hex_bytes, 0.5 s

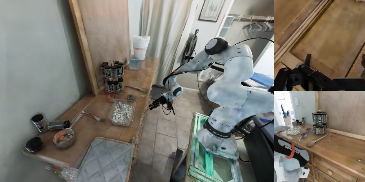R 155 673 756, -83 46 -33, -24 -81 -53, 88. Camera 817, 3 55 84, 100 -6 0

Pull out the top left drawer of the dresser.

A36A0BA0E7517EB7F3000
